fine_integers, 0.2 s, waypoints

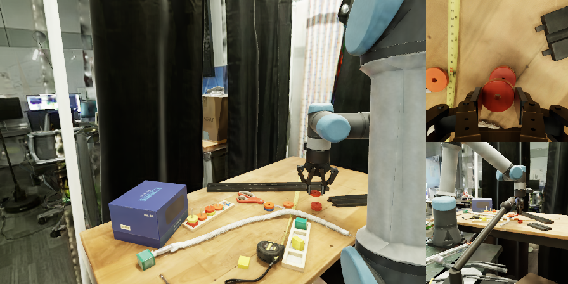R 400 -304 79, 0 0 -100, -89 -46 0, 33. Camera 79 500 466, 70 -67 -24, -70 -71 -5
39961,-30418,7854,-26796,16387,-41,3312

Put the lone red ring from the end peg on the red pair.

39509,-31037,5132,-26786,16381,36,1530
